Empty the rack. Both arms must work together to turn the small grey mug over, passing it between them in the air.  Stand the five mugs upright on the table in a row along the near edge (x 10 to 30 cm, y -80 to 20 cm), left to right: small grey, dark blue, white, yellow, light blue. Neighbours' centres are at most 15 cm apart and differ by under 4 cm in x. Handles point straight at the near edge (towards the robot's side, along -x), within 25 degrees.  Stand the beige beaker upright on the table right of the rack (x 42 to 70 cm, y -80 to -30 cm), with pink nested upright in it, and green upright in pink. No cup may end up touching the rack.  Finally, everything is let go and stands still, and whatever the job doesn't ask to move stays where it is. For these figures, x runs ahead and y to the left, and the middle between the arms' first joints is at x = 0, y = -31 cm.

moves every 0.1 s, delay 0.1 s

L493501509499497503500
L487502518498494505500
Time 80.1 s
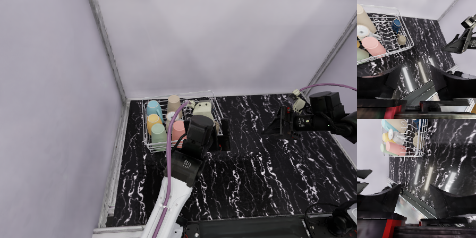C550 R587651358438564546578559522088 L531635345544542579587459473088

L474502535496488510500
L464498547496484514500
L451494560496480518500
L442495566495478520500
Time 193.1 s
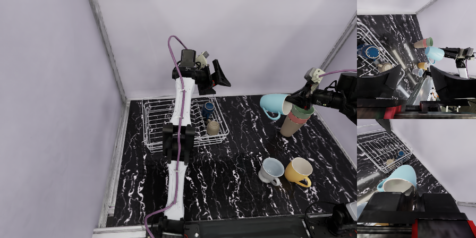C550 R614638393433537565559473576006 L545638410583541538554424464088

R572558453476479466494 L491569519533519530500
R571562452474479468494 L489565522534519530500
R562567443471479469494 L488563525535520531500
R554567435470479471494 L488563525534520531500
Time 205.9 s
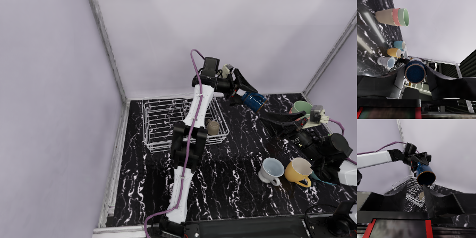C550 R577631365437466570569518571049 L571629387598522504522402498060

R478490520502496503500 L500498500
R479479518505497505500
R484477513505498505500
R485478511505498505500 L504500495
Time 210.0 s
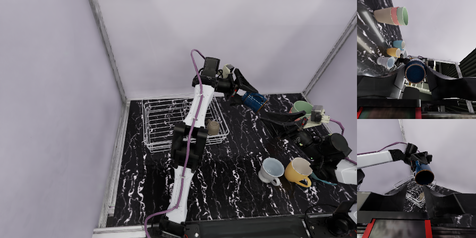C550 R578630364435463566565518574049 L571628387598521502521402498060

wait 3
R496499505499501500500
R491497509499502499500
R485495515
R478492521499503499500
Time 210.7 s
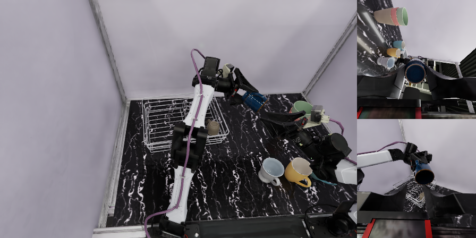C550 R578630365435464567566518573049 L571628387598521503521402498060

R477491523
R478491521
R483493517
R486494515
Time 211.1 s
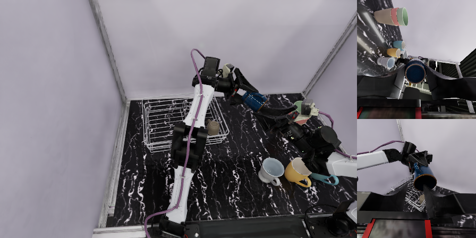C550 R572629371436465568567519572049 L571628387598521503521402498060

R489494509
R492494506
R493493504
R494492503
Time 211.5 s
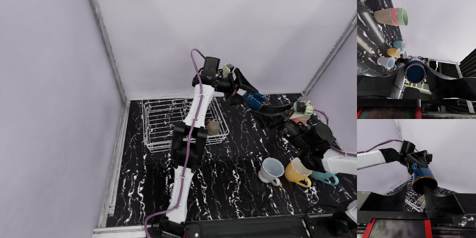C550 R571630373436466569567519572049 L571628387598521503521402498060

R494492503
R494493503
R495495503
R497499502
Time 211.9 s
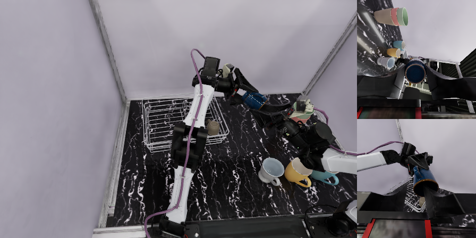C550 R570628373436464568567518572049 L571628387598521503521402498060

R499501502
hold
hold
hold
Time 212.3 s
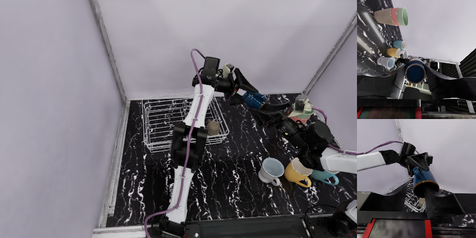C550 R569628374437465569568518571049 L571628387598521503521402498060

hold
R500500499500499500460
R500500499500499500460
R500500499500499500460
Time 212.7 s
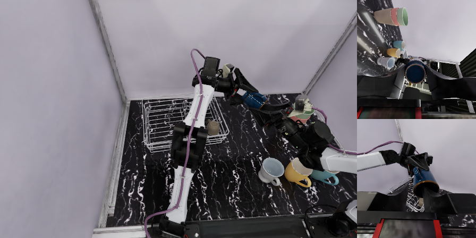C550 R569628374437465569568518571026 L571628387598521503521402498060

R500500499500499500488
R499500498500499500489
R499499498500499501489
R499500498499499501489
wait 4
L500500499500500500529
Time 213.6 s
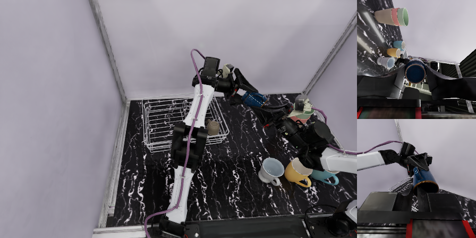C550 R569628374437465569569517571011 L571628387598521503521402498060

L500500499501500500529
L500500499501500500528
R501497499502500500491
R502493499504500501491
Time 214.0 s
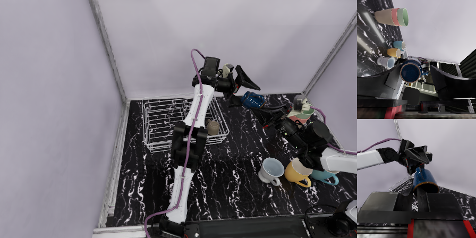C550 R569630374437468570568520570010 L571628387598521503521402498088

R502492498504500501491
R502492499504500501491
R508494491504500500491 L494499504
R515496483504500499491 L488498509
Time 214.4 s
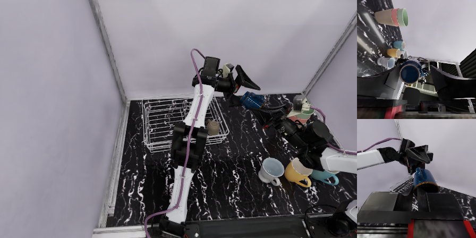C550 R569630374436467569567520571010 L571628387598521503521402497088

R510498475506496491491 L484498514502501501500
R503499471507492483491 L480503519503501502500
R493510470508487473491 L481521518508501505500
R489524469507484465491 L485538512511501509500
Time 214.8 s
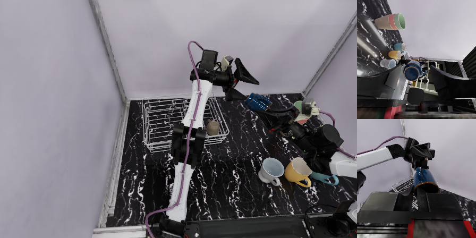C550 R571626366429467563564509577010 L567622392598519505520403485088

R487537470507482460491 L490549506516503513500
R487542471507481458491 L491550507522503515500
R488543473508480458491 L490554509526504517500
R490543473509479458491 L488559508526505519500
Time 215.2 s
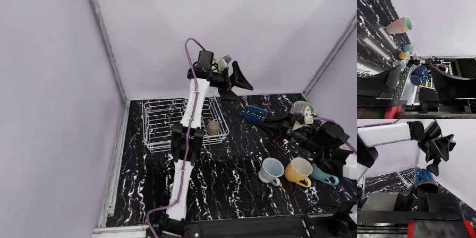C550 R568635358413488549550487586010 L565629392597525505526409468088

R493545472509477459491 L486561507526507520500
R496547471509476459491 L484564506525509521500
R498549471509475459491 L483566506524510523500
R500553472508474459491 L481568505523511524500
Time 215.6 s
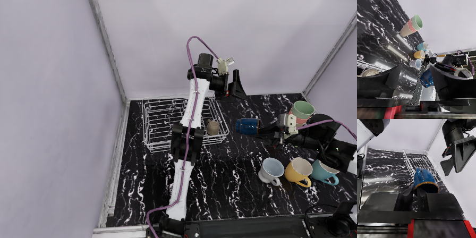C550 R565646350407521529520463591010 L561639393592538509535430437088

R504557473507473459491 L480568506522512525500
R509559473506473459491 L478567506521513525500
R513556473505472459491 L478559506522515525500
R516552472505471460491 L478559505521516525500
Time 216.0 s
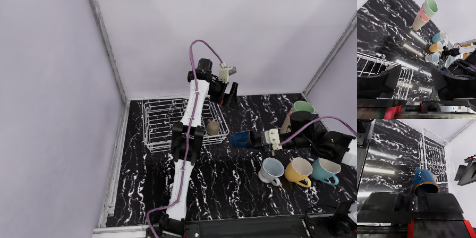C550 R564658346414549513488456589010 L557651395586550510538452421088

R519549475505471461491 L479558505519517526500
R524548476505471461491 L479559504518518526500
R527546478504471460491 L481554505518518526500
R530543478504471460491 L482554505516519526500
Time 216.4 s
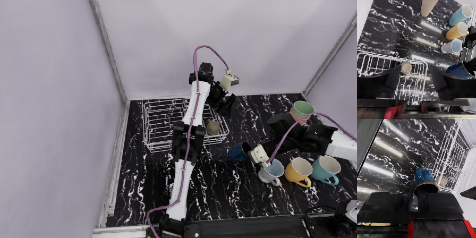C550 R565672340436577495448462576010 L551663398575565512530483406088

R531539480503472461491 L484549504515518525500
R534536481502472462491 L487544505514518523500
R534528483501475464491 L490544502510515521500
R533521485500478467491 L493540503509514519500
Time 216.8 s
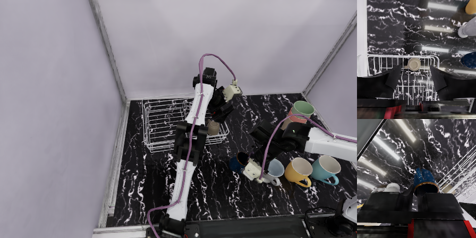C550 R568682336465593487421478557010 L549671399564576512515503401088

R531521487499484474491 L495536503507511516500
R529523488498488479491 L496532504506510515500
R527519490497493484491 L496527502503506511500
R525515489495495487491 L495523501500503509500
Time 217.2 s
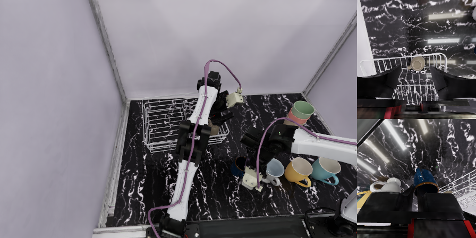C550 R570686336479597488412487546010 L550675400558581513503514401088

R524512488495497488491 L494523499498501507500
R524511487494498489491 L494521498496500506500
R524511487494499489491 L494521497496500506500
R524511487494499489491 L495520497496499506500
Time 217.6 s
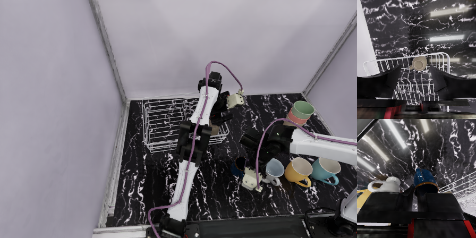C550 R570687336481597488411488545010 L549676401556581514502515401088

R522509487494499489491 L495519496495499505500
R518506489495499491491 L497515496496499504500
R515504491496500493491 L498510495496500502500
R510501494497500495491 L499504495
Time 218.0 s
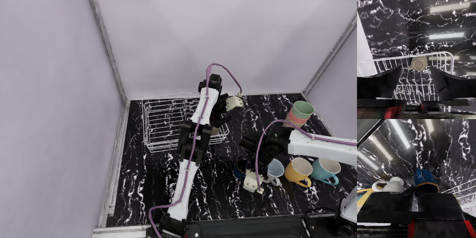C550 R574689334487598485410495544010 L548681401553584512502513401088

R506500496498500497491 L500500496
R503499498 L500498498
L501498499
R498499501 L501497500
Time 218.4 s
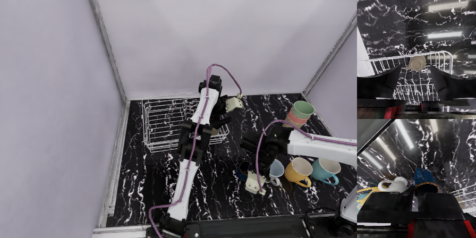C550 R576690333490598483410499544010 L548682400552585510501511401088

R497499501 L501497501
R497499501 L501497502
R497499501 L501497502
R498499502 L501497502
R498499502 L501497502
R498499501 L501497502
R497499501 L501497502
R497499501 L501498501
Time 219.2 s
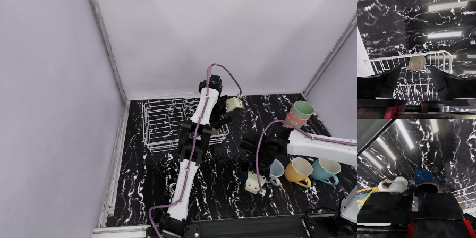C550 R576690333491598482410499544010 L548681400552585510501511401088

R497499501
R498498502
R498498501
R498501501 L501505499
R498505501501498501491 L501510499500500501500
R498509501501497501491 L501517499
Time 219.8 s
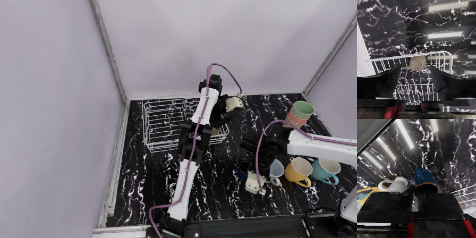C550 R576690333490598483410499544010 L548681400553584511501512401088

R500513500501496500491 L500523499
R502517499500496499491 L501522501
R504520498500495498491 L501517503503500500500
R506520498500496498491 L502511506505500500500
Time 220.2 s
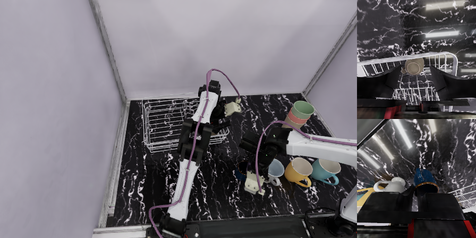C550 R574692334489598484409497541010 L548691398551586506501507400088

R506518498500496498491 L502507506505500500500
R506515498500497498491 L501504505505500500500
R505513498500497498491 L501503504505500500500
R506511497500498498491 L500501503504500500500
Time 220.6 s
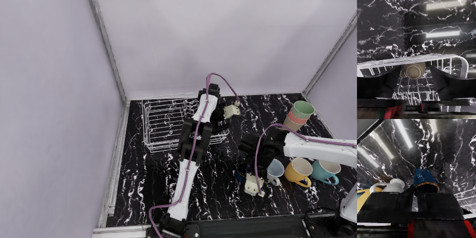C550 R574695334490598483408497539010 L548694399551585507501508400088

R507510497499498498491 L500496503504500500500
R507509497 L501492504505500500500
R507508496 L501492503504500500500
R507508496499499497491 L500492503504500500500
